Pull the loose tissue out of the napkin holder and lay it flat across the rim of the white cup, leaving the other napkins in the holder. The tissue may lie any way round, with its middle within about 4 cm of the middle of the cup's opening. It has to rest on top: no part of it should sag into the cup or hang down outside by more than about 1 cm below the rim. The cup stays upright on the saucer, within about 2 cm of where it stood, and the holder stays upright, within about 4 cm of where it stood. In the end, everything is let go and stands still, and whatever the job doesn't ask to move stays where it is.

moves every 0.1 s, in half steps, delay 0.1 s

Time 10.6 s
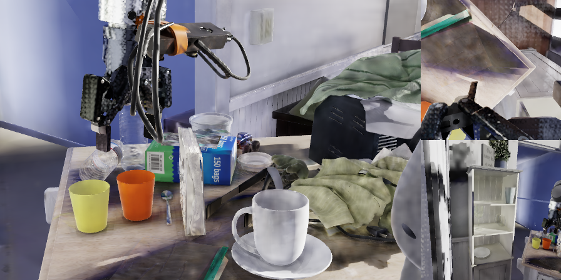C518 R470568442493600496438493422087e564469371

R523470568499524492500
R524470573499524492500
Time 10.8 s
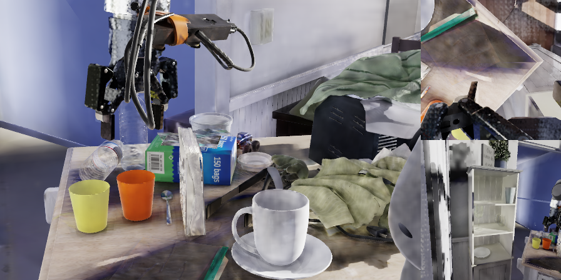C518 R472566448493600497433493426087e563469372

R525472576500526490500
R527468587500530490500
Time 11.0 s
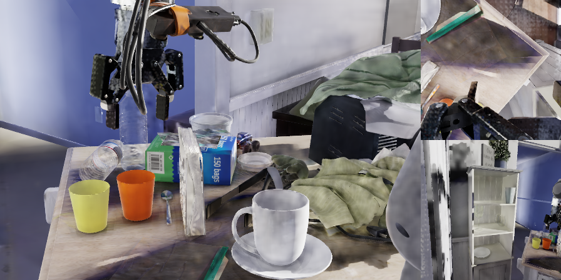C518 R473564452493600497429493430087e561469373

R524474570500524490500
R524476573499526492500
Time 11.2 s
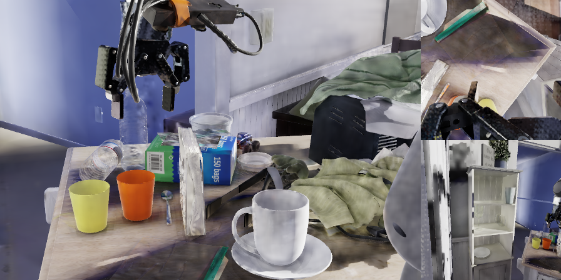C518 R474562458494600497424494435087e560469375

R525476579500528490500
R529474588500532490500
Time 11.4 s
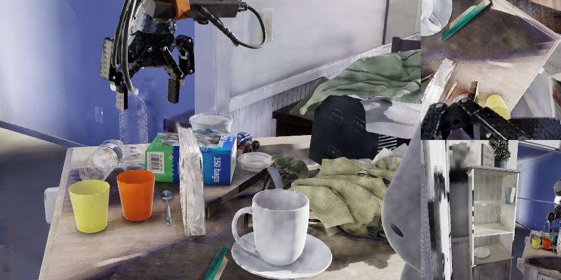C518 R476560463494600498421494439087e558469376

R523480572499524492500
R525482576499526492500
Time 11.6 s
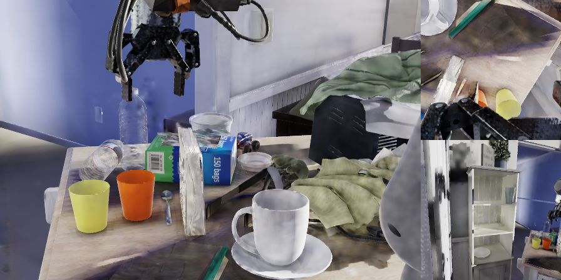C518 R477559467494600498417494444087e557469378

R524484580499528492500
R527484590499532492500
